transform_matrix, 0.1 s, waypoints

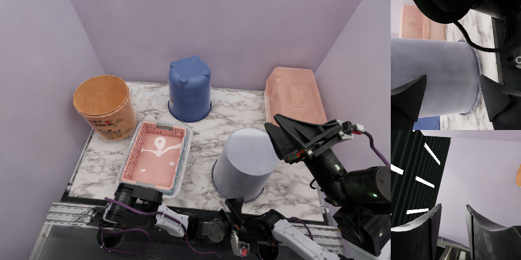R 124 -172 584, 78 55 28, 23 16 -96, 38. L 58 -186 97, 44 -87 -24, -42 4 -91, 88. Camera -137 -14 939, 54 3 -84, 8 -100 2
right matrix: 0.576 0.234 0.783 0.124 -0.818 0.162 0.553 -0.172 0.002 -0.959 0.284 0.584; gripper: 0.038
left matrix: -0.797 -0.415 0.438 0.058 -0.495 0.037 -0.868 -0.186 0.345 -0.909 -0.235 0.097; gripper: 0.088

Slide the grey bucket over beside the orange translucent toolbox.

right matrix: 0.577 0.235 0.782 0.124 -0.817 0.163 0.553 -0.172 0.003 -0.958 0.286 0.584; gripper: 0.037
left matrix: -0.779 -0.384 0.495 0.062 -0.553 0.050 -0.831 -0.172 0.294 -0.922 -0.251 0.106; gripper: 0.089
